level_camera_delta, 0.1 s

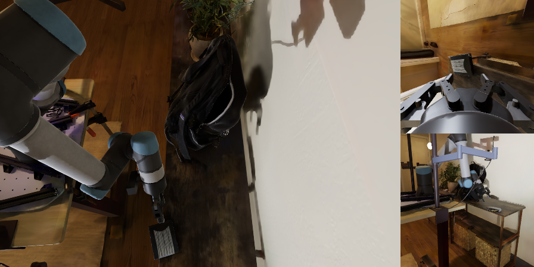R -135 816 96, 10 79 -60, -12 61 79, 72. Camera 903, 0 90 44, 100 0 0

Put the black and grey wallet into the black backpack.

R477513502474500497499
